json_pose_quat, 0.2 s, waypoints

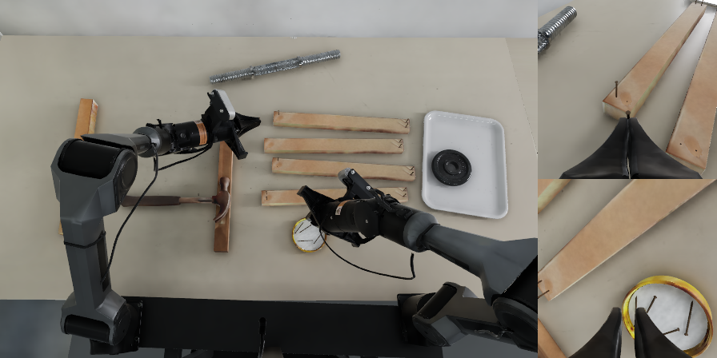R 199 -98 63, 22 35 -91, -57 -71 -41, 9. L 436 31 57, 38 -84 -40, -91 -42 2, 0. Camera 1 4 851, 34 -1 -94, -2 -100 0
{"right": {"position": [0.199, -0.098, 0.063], "rotation": [0.208, -0.924, 0.319, -0.046], "gripper": 0.009}, "left": {"position": [0.436, 0.031, 0.057], "rotation": [0.301, 0.707, -0.448, 0.457], "gripper": 0.000}}

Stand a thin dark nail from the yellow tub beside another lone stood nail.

{"right": {"position": [0.192, -0.098, 0.064], "rotation": [0.214, -0.888, 0.406, 0.014]}, "left": {"position": [0.437, 0.030, 0.057], "rotation": [0.302, 0.707, -0.447, 0.457]}}
